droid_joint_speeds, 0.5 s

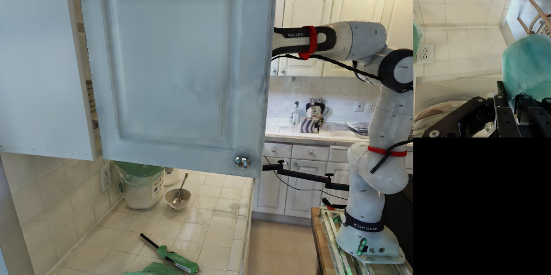R joints 6 -8 4 -103 12 136 2, 658 144 574, 61 23 -75, -11 97 21, 7. Camera 388 901 730, 20 -92 -33, -98 -21 0

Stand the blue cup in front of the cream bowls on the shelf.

[0.00, 0.30, 0.20, 0.36, -1.00, -0.22, 1.48, 1.00]
